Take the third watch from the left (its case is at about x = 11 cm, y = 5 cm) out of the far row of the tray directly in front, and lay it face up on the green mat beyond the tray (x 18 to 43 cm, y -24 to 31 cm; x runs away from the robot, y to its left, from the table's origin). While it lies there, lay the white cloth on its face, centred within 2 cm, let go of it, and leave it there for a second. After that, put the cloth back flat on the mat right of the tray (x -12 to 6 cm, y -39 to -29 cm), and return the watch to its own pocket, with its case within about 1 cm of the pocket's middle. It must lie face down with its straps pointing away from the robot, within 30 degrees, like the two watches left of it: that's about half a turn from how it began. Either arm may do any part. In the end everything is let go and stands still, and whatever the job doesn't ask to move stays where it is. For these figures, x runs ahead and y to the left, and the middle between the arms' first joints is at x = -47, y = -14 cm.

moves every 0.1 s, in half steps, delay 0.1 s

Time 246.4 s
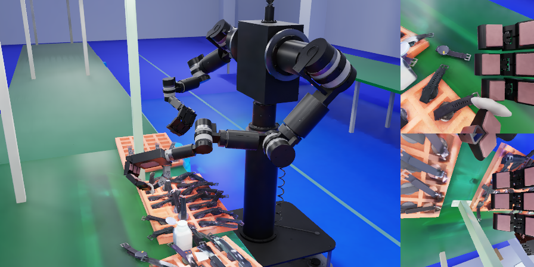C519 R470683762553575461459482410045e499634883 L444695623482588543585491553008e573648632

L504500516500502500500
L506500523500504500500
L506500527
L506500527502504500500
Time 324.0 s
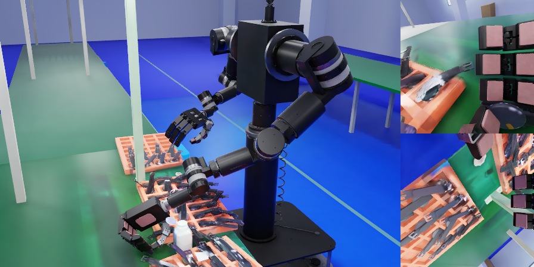C519 R478693754513564424404488473080e555647874 L448726563497600500581503559010e561641603

L494500503502504498500
L494500503
L496498503502502500500
L497498505502504500500
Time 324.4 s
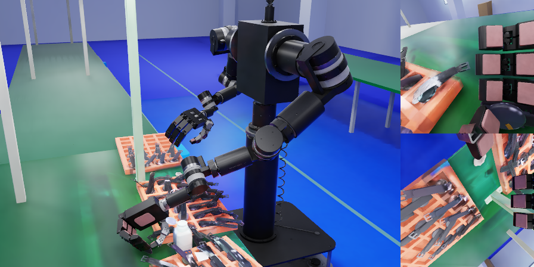C519 R478693754513564424404488473080e555647874 L447726563498600501582501557010e560640601

L496500503
L496500503502502498500
L496498503
L496498503
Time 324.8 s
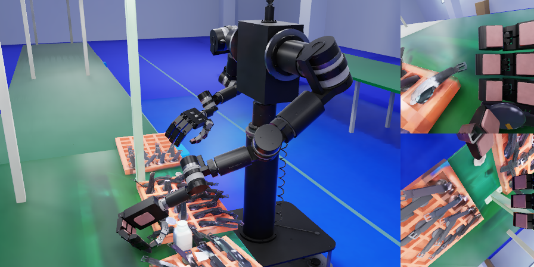C519 R478693754513564424404488473080e555647874 L447726564499600502583500556010e559639600

L496500503502502500500
L496500503502504498500
L496498503
L494498503502502500500
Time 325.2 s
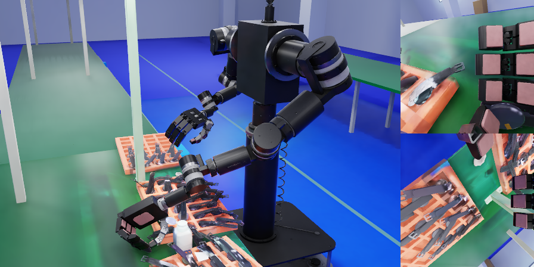C519 R478693754513564424404488473080e555647874 L446725564500600503584498554010e558638599

L494500503502504500500
hold
L498498500500500498510
L500498500500500498510
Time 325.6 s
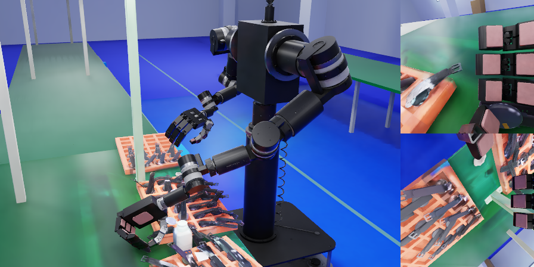C519 R478693754513564424404488473080e555647874 L445726565501600504585497553018e557637599

hold
hold
hold
hold
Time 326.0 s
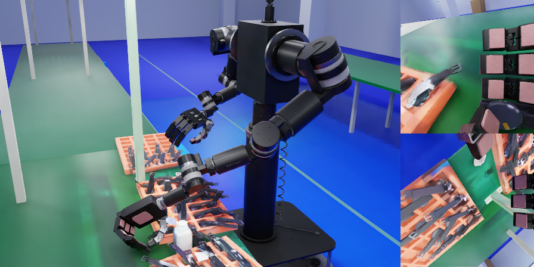C519 R478693754513564424404488473080e555647874 L445725565501600504585497553020e557637599

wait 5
L496500503500502500500
L495500505500504498500
L495500505499504496500
L495498505
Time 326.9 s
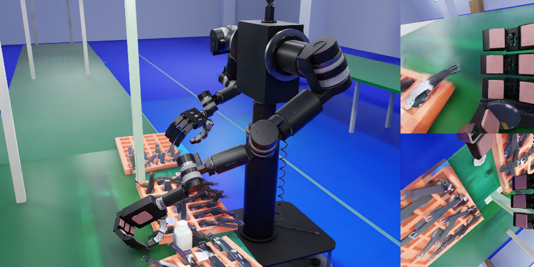C519 R478693754513564424404488473080e555647874 L445725566502600504586496551020e556636599

L495498505500504498500
L497500505
L496498503500502498500
L497500505500504498500
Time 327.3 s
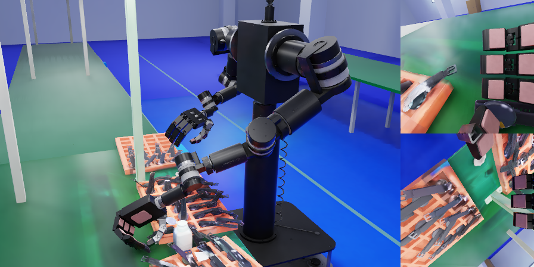C519 R478693754513564424404488473080e555647874 L444725567504600503587495549020e554635599

L496498503
L498500502500502498500
L498500502498502498506
L497498505498502498506
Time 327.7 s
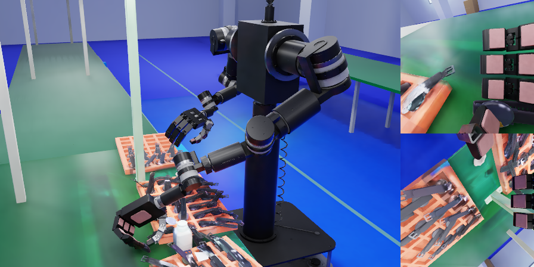C519 R478693754513564424404488473080e555647874 L443725567505600502588494547025e553634599

L497500505500504498500
L497498505
L498498502500502498500
L499500504
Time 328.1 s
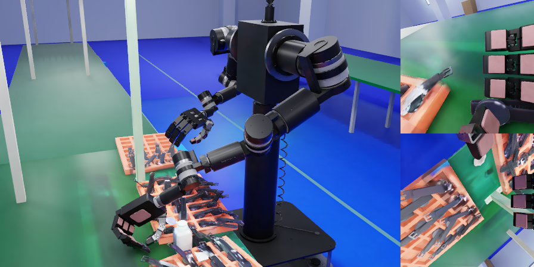C519 R478693754513564424404488473080e555647874 L443725568507600502589493545025e552633600

L496500503
hold
hold
hold
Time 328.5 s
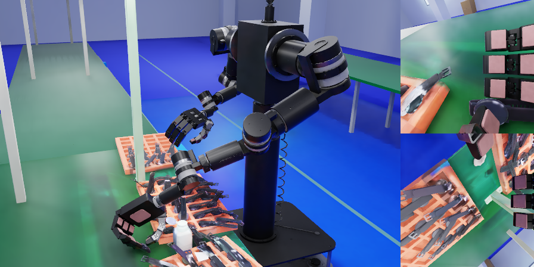C519 R478693754513564424404488473080e555647874 L442725568507600502589493545025e551632600

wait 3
L502498502
L505498505500502498500
L507500505
L505498503
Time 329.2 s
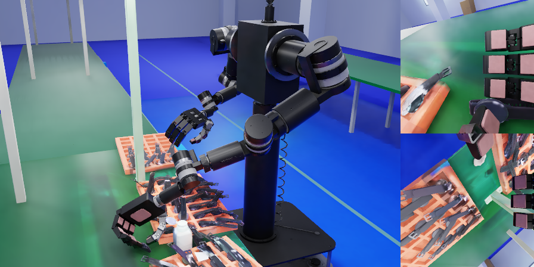C519 R478693754513564424404488473080e555647874 L443725569508600502589492544025e552633600

L504500501
L503500504498500498500
L503500504
L503500504
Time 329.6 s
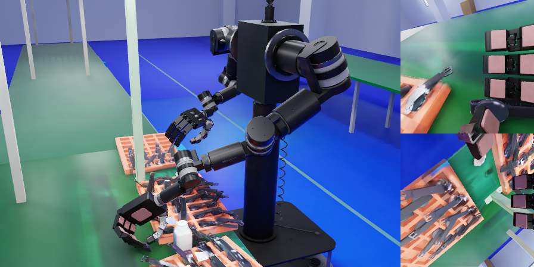C519 R478693754513564424404488473080e555647874 L444725570508600501589492544025e554635600

L505500503
L505500503
L502500502500500498492
L503500504500500498492
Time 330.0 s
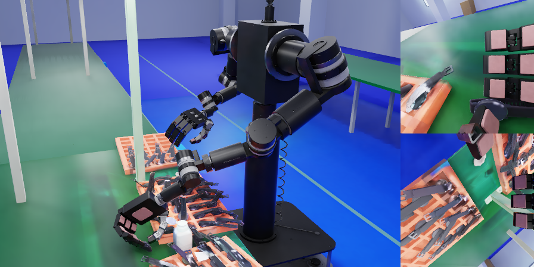C519 R478693754513564424404488473080e555647874 L445725570509600501589491545016e555636600

L503498504
L505498503
L504498501
L502500502
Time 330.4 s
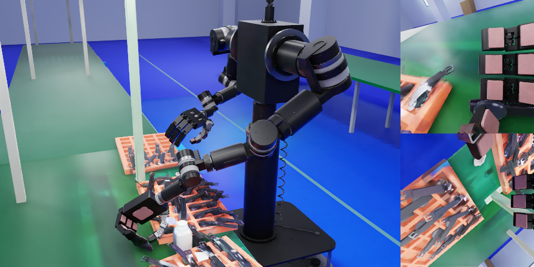C519 R478693754513564424404488473080e555647874 L445724571509600501589491544017e556637600

L502500502
hold
hold
hold
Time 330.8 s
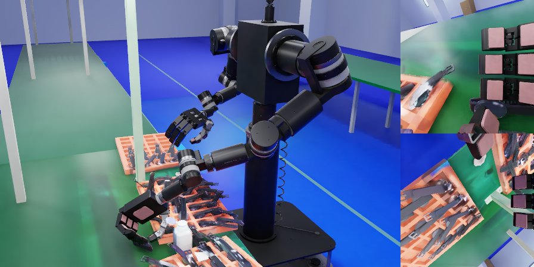C519 R478693754513564424404488473080e555647874 L445724571509600501589491544017e557637600

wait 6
L500500502
L503500504498500500500
L503500504
L503500506
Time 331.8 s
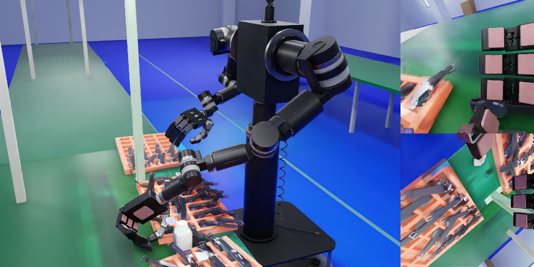C519 R478693754513564424404488473080e555647874 L446724572509600500589492545017e557638600

L503500504
L502500502
L503500504498500500500
L503500504
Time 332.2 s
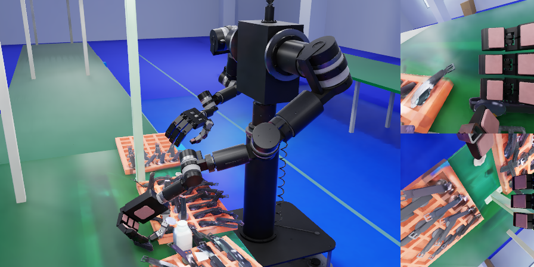C519 R478693754513564424404488473080e555647874 L446724572509600499589492545017e558639601

L505500503498500502500
L503500504
hold
hold
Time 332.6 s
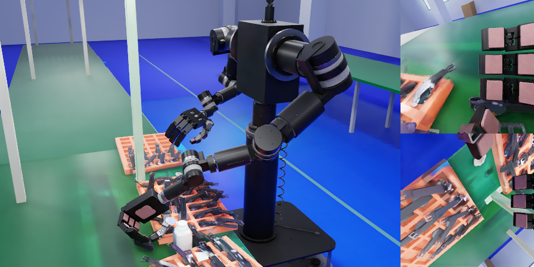C519 R478693754513564424404488473080e555647874 L447724573508600498589494545017e560640601

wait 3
L502500502498500502500
L503502504496502503500
L505502503
hold
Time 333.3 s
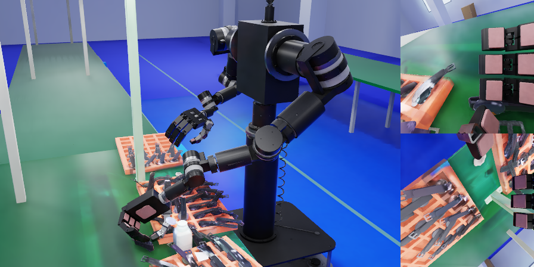C519 R478693754513564424404488473080e555647874 L447724574507600497590495544017e561641602

hold
hold
hold
L500502500496500503492
L502502502494502503492
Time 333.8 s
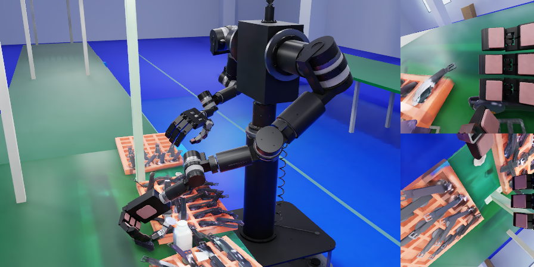C519 R478693754513564424404488473080e555647874 L447724574507600496590496544011e562641602

L503502506494504501500
L503502504494502501500
hold
hold
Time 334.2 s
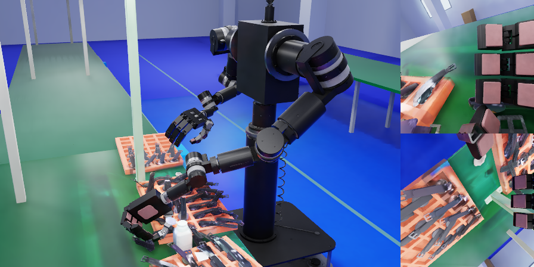C519 R478693754513564424404488473080e555647874 L448724574506600493590498543007e563642603

hold
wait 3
L500500500500502500500
L500502500500504500500
L502502500500504500500
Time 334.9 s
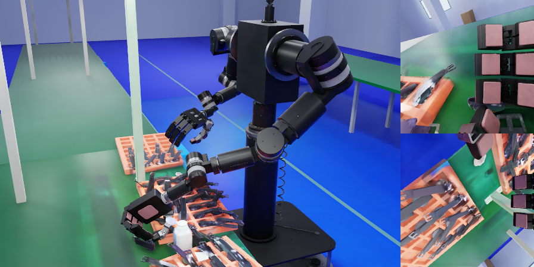C519 R478693754513564424404488473080e555647874 L448725574506600492591498541007e563643602

L502502502500506500500
hold
hold
hold
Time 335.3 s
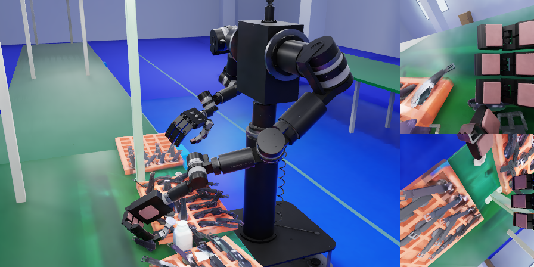C519 R478693754513564424404488473080e555647874 L448725575505600492592498540007e564643601

hold
hold
hold
hold
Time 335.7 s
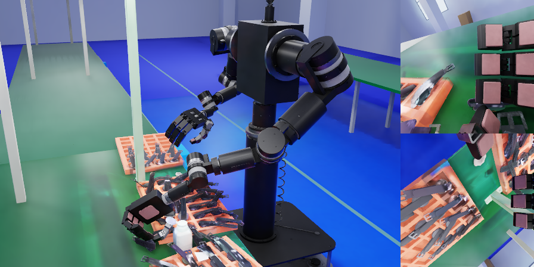C519 R478693754513564424404488473080e555647874 L448725575505600492592498539007e564643600

hold
L500500500502500498500
L502502500
L500502500501500496500
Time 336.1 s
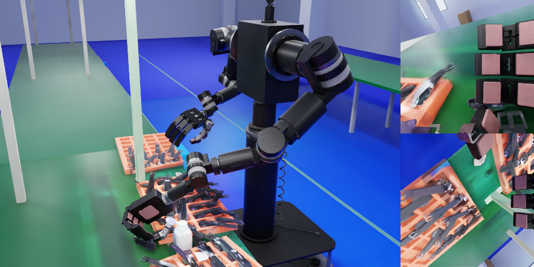C519 R478693754513564424404488473080e555647874 L448725575506600493592497539007e563642600

L502502502503500493500
hold
hold
hold
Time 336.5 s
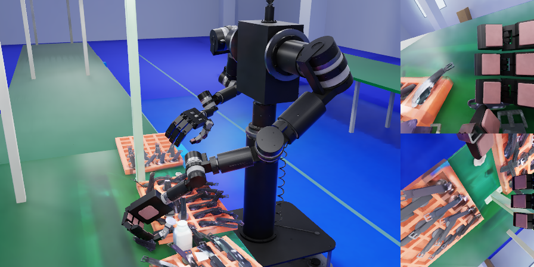C519 R478693754513564424404488473080e555647874 L448725575509599494592495539007e562642600

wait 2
L500502500502500498500
L502502502
L502500502502500498500
hold
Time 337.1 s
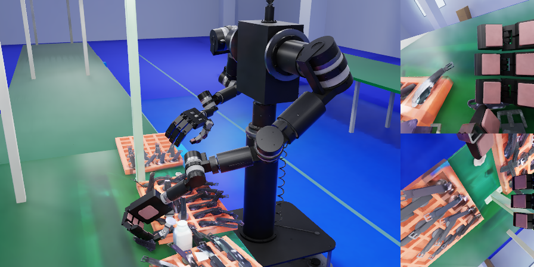C519 R478693754513564424404488473080e555647874 L449725575510599495592493539007e562641600

hold
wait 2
L500498500
L498496498
hold
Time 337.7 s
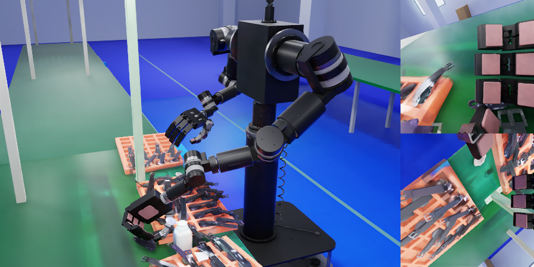C519 R478693754513564424404488473080e555647874 L449725575510599495592492539007e562641600

hold
hold
hold
L500498502504500497535
L498498502505500495535
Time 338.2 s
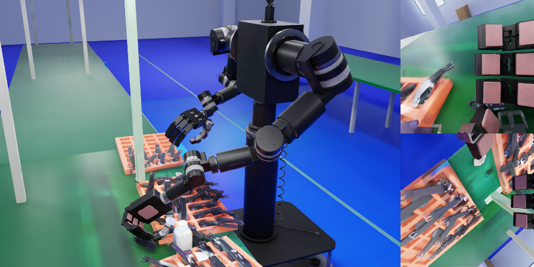C519 R478693754513564424404488473080e555647874 L448725575511599496592491539029e561640599

L496498501507500495512
L498498502510500497500
hold
hold
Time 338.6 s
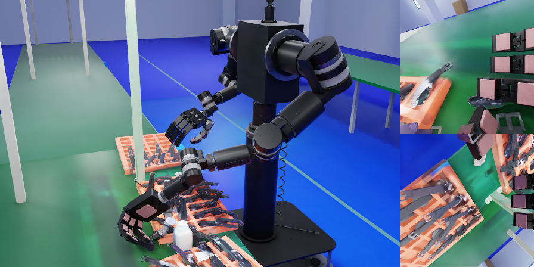C519 R478693754513564424404488473080e555647874 L448724575513599500592487538040e559639598

hold
hold
L500502500500500498479
L500502500500500498479
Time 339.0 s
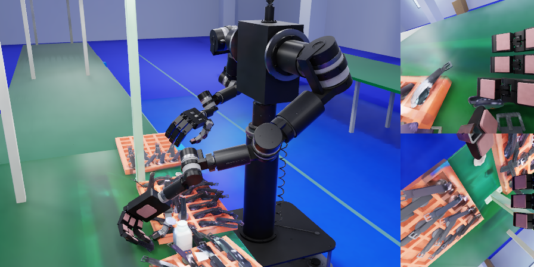C519 R478693754513564424404488473080e555647874 L448725575514599501591487538017e559638598

hold
hold
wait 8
L500500500500500500490
L500500500500500500490
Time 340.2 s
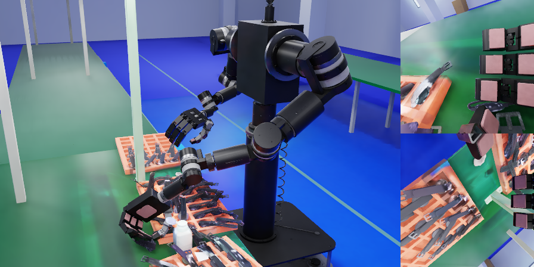C519 R478693754513564424404488473080e555647874 L448724575514599501591487538013e559638598

hold
hold
hold
hold
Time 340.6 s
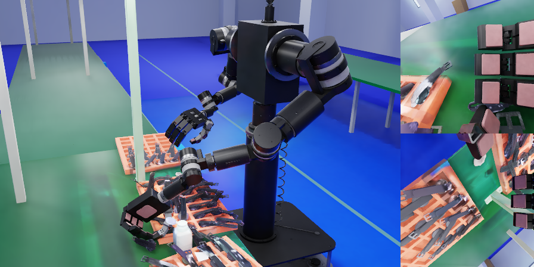C519 R478693754513564424404488473080e555647874 L448724575514599501591486538008e560639598

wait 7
L500498500499500508500
L500496500500498514500
L504500499500496516500
L504500499500498516500
L504502499501498508506
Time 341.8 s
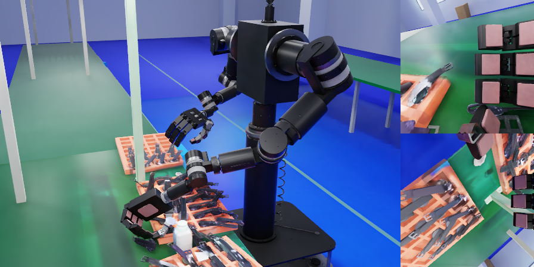C519 R478693754513564424404488473080e555647874 L448723575502600501592498539008e564642597

L502502500502498502506
L498498502500500500508
L498498500500500500508
L496498503502500500509
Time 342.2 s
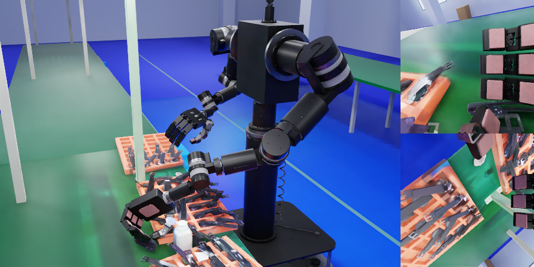C519 R478693754513564424404488473080e555647874 L448723575501600501592498540022e566643597

L498498502502500500507
L498498500500500500509
L498498500500498500507
L498498502502498500509
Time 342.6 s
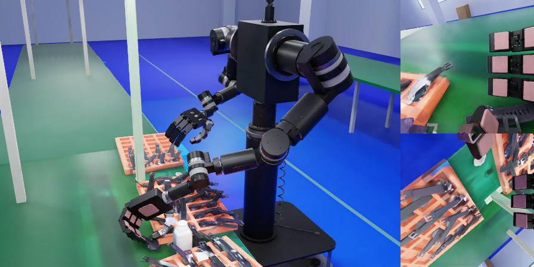C519 R478693754513564424404488473080e555647874 L447723576502600502591498541037e566643597

L498498502502500500507
hold
hold
hold
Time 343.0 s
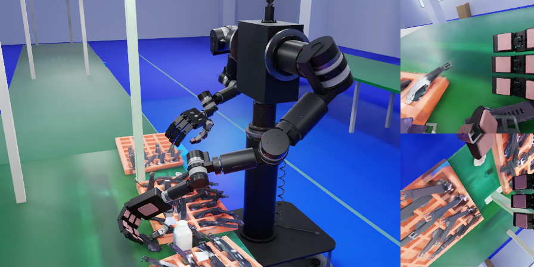C519 R478693754513564424404488473080e555647874 L447723576502600503591497541043e566643597

hold
L504488499502500500500
L506476499506498497500
L512480502508492497507
L519486507508488499507
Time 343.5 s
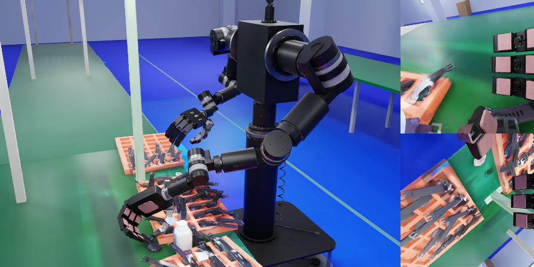C519 R478693754513564424404488473080e555647874 L448719576503600507590494543049e567644597

L522492511506486501500
L515494508504490501500
L515496508504492499505
L517496508506490499505
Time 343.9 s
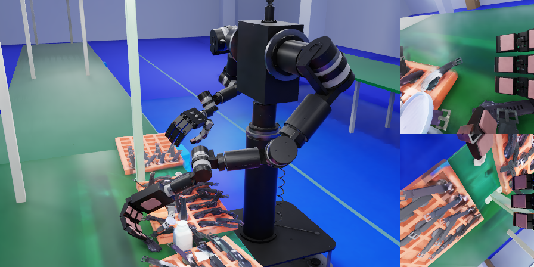C519 R478693754513564424404488473080e555647874 L452717578502599511586492551054e571647601

L518496509506492501500
L515496508504492501500
L513498506504492499500
L509498505504494499500
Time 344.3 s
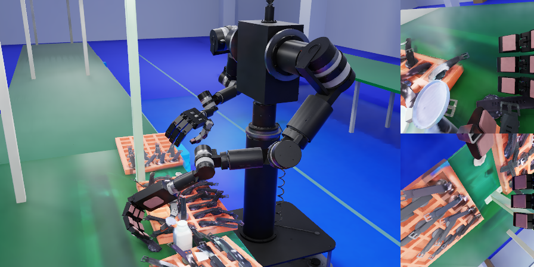C519 R478693754513564424404488473080e555647874 L456717579501599515582490556055e574649604

L509500503504494501500
L511502504504494501500
L511504504502494502500
L509504503502494502500
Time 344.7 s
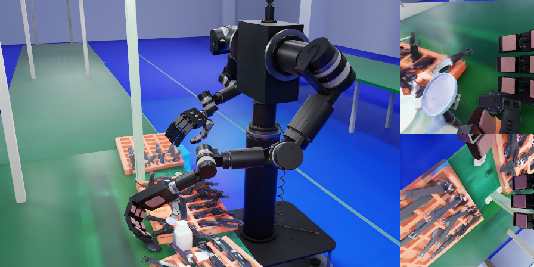C519 R478693754513564424404488473080e555647874 L457717580499598518580490559055e576650607

L509504505502494500500
L509502503502494500500
L507502503502496502500
L505502503502496502506
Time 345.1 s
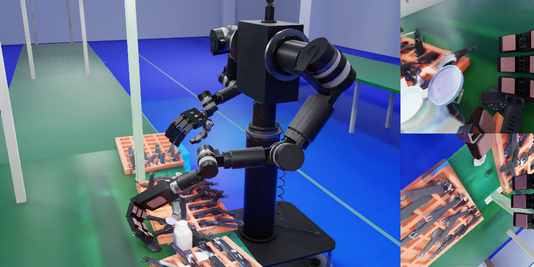C519 R478693754513564424404488473080e555647874 L459717580498598519578489562055e577651610

L505504503502496502506
L504504501502496500500
L506502501
L504502501502496502500
